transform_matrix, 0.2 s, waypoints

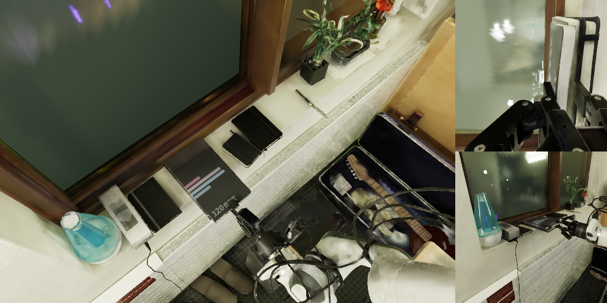R 619 141 35, 100 -2 5, 5 0 -100, 27. Camera 410 350 944, 34 -30 -89, -67 -74 0
matrix: -0.020 0.047 0.999 0.619 -1.000 -0.005 -0.020 0.141 0.004 -0.999 0.047 0.035; gripper: 0.027

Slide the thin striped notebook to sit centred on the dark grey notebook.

matrix: -0.022 0.004 1.000 0.601 -1.000 0.003 -0.022 0.143 -0.003 -1.000 0.004 0.018; gripper: 0.068
